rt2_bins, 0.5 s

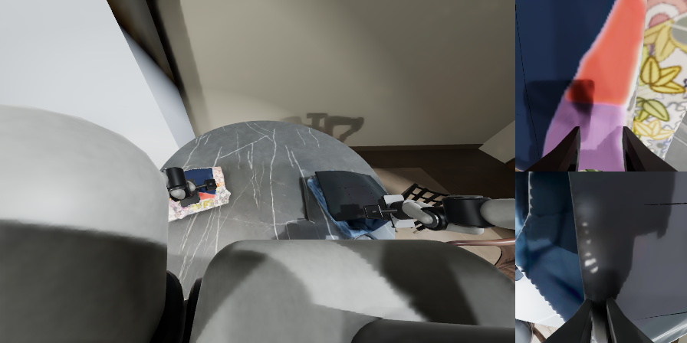R 330 -395 112, 39 0 -92, 92 5 39, 9. L 421 345 82, 31 15 -94, -86 -38 -34, 30. Base. Camera 63 60 620, 69 0 -72, 0 -100 0

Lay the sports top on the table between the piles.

0 130 132 108 130 130 132 170 125 124 115 126 127 127 255 128 128 128
